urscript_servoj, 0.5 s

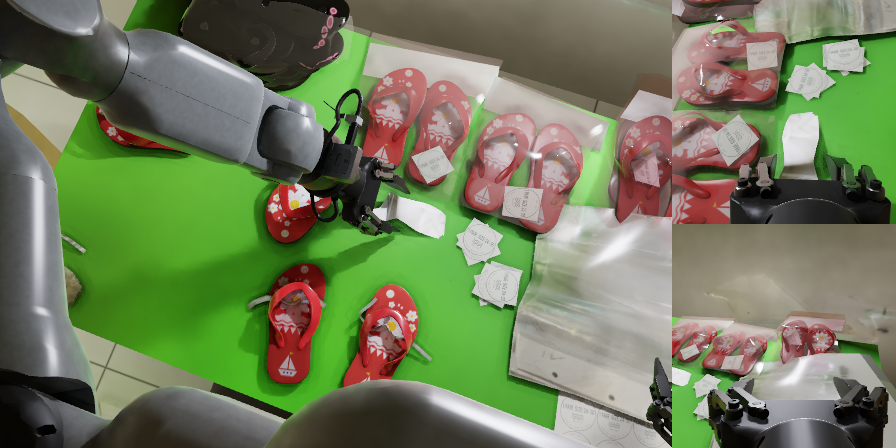R joints 45 -63 -107 138 41 -19 -18, 300 -332 231, 80 22 -56, 26 -97 -1, 89. L joints 155 59 -67 -92 -61 1 3, 413 41 20, 15 -56 -81, -99 -9 -12, 57. Camera 101 22 1100, 23 9 -97, 35 -94 0
servoj([0.7794, -1.0917, -1.8653, 2.4032, 0.7106, -0.3293, -0.3093]) # right
rq_move(0) # right
servoj([2.6989, 1.0231, -1.1735, -1.6040, -1.0564, 0.0237, 0.0585]) # left
rq_move(91) # left

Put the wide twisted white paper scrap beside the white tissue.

servoj([2.6968, 1.0250, -1.1678, -1.5986, -1.0602, 0.0169, 0.0606]) # left
rq_move(255) # left
